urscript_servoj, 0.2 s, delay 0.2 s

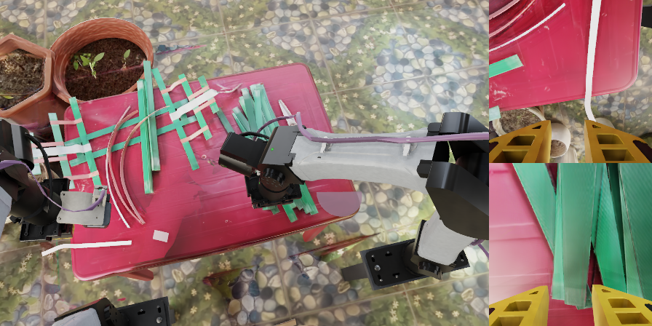R joints 54 106 68 -51 -1 57, 188 -41 24, 0 2 -100, -5 -100 -2, 26. L joints 8 76 58 -73 0 107, 203 340 111, -2 0 -100, -99 16 2, 18. Camera 3 54 743, 36 -8 -93, -22 -98 0
servoj([0.9491, 1.8559, 1.1874, -0.8818, -0.0175, 0.9986]) # right
rq_move(184) # right
servoj([0.1378, 1.3309, 1.0096, -1.2663, -0.0051, 1.8638]) # left
rq_move(205) # left

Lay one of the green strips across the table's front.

servoj([0.9620, 1.8539, 1.1848, -0.8757, 0.0017, 1.0281]) # right
rq_move(186) # right
rq_move(201) # left
